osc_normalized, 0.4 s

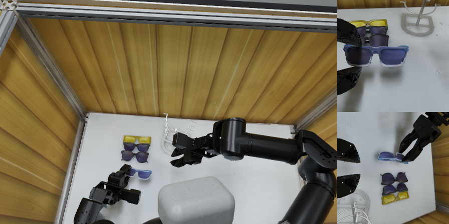R 350 30 202, 4 54 -84, 99 -12 -3, 22. L 319 232 74, 54 -26 -80, -79 15 -59, 40. Camera 41 60 1270, 45 -1 -89, 2 -100 1

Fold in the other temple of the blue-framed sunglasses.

[-0.017, -0.047, 0.020, -0.007, -0.051, 0.043, 0.50, 0.031, 0.046, -0.049, 0.018, 0.080, 0.048, 0.36]
